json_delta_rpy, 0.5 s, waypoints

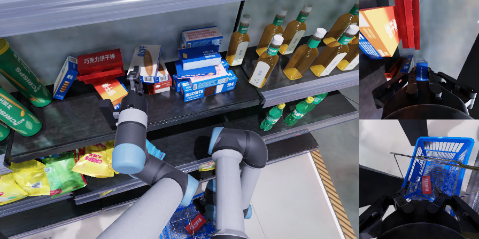R 251 -182 304, -36 28 -89, 90 34 -26, 85. L 620 -6 1190, 97 -24 -1, 1 0 100, 25. Camera 159 -6 1631, 51 -15 -85, -28 -96 0

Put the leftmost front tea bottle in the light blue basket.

{"right": {"position": {"x": 16.3, "y": -40.5, "z": 127.1}, "rotation": {"roll": 12.9, "pitch": -3.5, "yaw": -26.8}, "grip": 0.73}, "left": {"position": {"x": -130.9, "y": 30.7, "z": -13.9}, "rotation": {"roll": -7.1, "pitch": 3.4, "yaw": -29.4}}}
